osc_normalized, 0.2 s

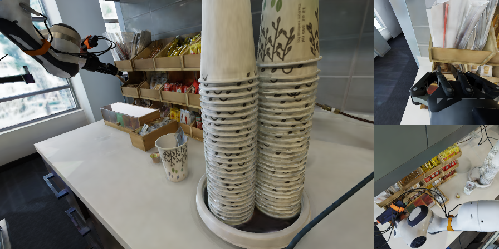R 675 385 256, 86 7 -50, 9 -100 1, 39. Camera 209 -508 331, 66 65 -38, 66 -74 -11

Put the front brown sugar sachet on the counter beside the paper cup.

[-0.091, -0.056, 0.012, -0.002, 0.062, 0.004, 1.00]
